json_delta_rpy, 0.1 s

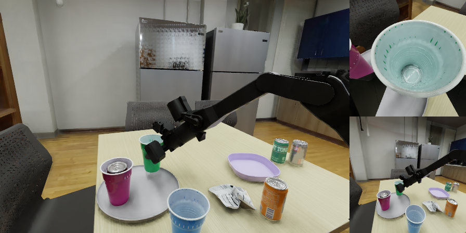R 553 260 107, 62 45 -64, 59 -81 0, 74. Camera 19 425 393, 88 -39 -26, -40 -92 3

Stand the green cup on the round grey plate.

{"arm": {"position": {"x": -0.2, "y": -0.8, "z": -0.4}, "grip": 0.84}}
